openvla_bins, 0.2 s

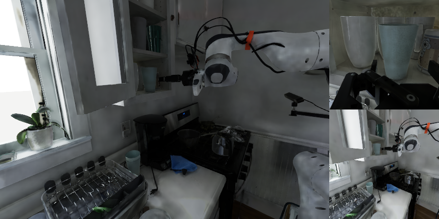R -12 -162 695, -93 -6 36, 36 -22 91, 88. Camera 582, -3 -97 -23

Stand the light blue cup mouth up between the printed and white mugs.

done
